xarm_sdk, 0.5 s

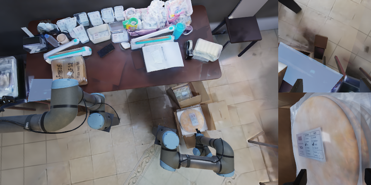R 118 -706 -452, 71 29 -64, -60 -24 -77, 88. L -29 819 339, 0 -1 -100, -77 64 0, 87. Camera 81 -27 1258, 19 5 -98, 24 -97 0
right.set_servo_cartesian([117.6, -706.0, -452.2, -129.9, 0.1, -68.2])
right.set_gripper_position(850)
left.set_servo_cartesian([-29.3, 818.7, 338.5, -179.9, -0.4, -130.0])
left.set_gripper_position(849)

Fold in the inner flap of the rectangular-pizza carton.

right.set_servo_cartesian([100.7, -715.7, -428.9, -130.0, -0.1, -68.2])
right.set_gripper_position(831)
left.set_servo_cartesian([-29.5, 818.6, 338.3, -179.9, -0.4, -129.9])
left.set_gripper_position(850)
